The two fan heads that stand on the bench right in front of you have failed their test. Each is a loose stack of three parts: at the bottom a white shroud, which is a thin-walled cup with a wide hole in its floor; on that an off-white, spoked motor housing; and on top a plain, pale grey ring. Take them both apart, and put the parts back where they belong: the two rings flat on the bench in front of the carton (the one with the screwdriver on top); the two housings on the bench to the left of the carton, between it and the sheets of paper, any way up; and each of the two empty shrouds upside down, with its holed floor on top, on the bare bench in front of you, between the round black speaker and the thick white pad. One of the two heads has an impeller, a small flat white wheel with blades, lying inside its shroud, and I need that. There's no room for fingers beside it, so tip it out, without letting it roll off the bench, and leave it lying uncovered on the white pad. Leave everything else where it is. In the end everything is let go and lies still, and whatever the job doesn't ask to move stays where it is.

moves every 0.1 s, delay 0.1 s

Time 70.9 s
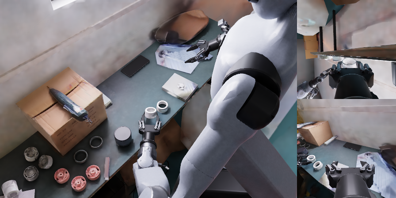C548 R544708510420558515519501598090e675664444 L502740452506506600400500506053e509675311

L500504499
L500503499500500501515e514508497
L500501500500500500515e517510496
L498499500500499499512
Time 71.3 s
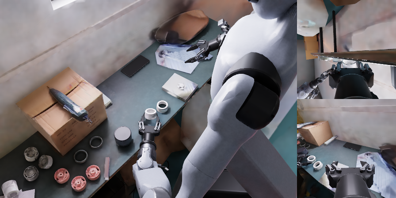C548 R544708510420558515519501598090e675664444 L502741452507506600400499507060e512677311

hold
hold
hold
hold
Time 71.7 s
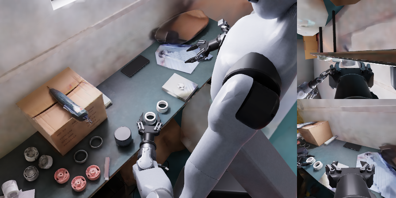C548 R544708510420558515519501598090e675664444 L502741452506506600400500506067e514678310

hold
hold
hold
hold
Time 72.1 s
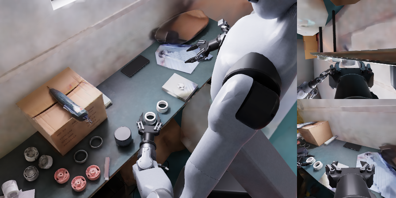C548 R544708510420558515519501598090e675664444 L502741452506506600400500506067e514677309

L499479487
L499458475
L497453470
L500457475e511473467
L501476486e512488481
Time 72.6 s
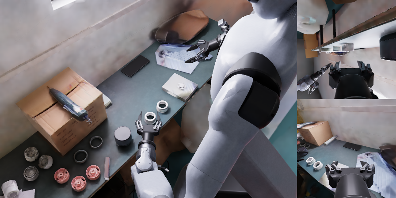C548 R544708510420558515519501598090e675664444 L501727442506506600400500506067e514668300

L499490495
hold
hold
hold
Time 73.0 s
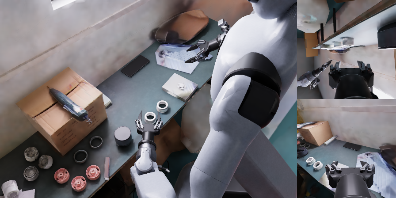C548 R544708510420558515519501598090e675664444 L501723440506506600400500506067e516665295

hold
hold
hold
hold
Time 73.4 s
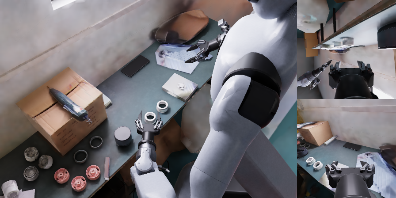C548 R544708510420558515519501598090e675664444 L501723440506506600400500506067e516665295

hold
hold
hold
hold
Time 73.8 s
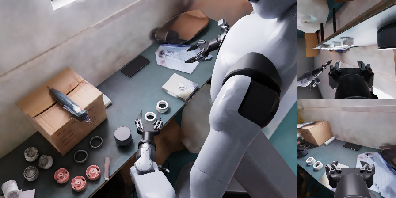C548 R544708510420558515519501598090e675664444 L501723440506506600400500506067e516665295

hold
hold
hold
hold
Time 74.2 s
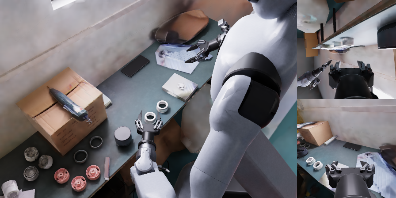C548 R544708510420558515519501598090e675664444 L501723440506506600400500506067e516665295

done
